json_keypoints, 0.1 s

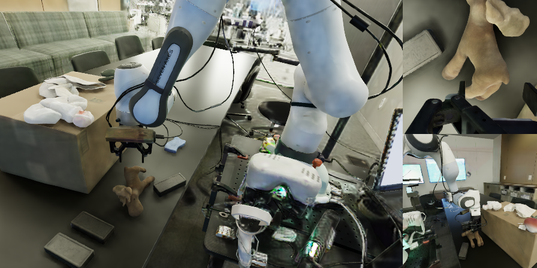R 522 117 129, 0 0 -100, 90 43 0, 72. Camera 172 652 666, 18 -83 -53, -94 -30 15
{"arm": {"points": [522.5, 116.1, 248.8, 480.7, 96.8, 128.8, 563.8, 136.5, 128.8]}}

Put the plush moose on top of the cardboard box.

{"arm": {"points": [526.2, 118.3, 205.9, 484.2, 98.8, 85.9, 567.5, 138.7, 85.8]}}
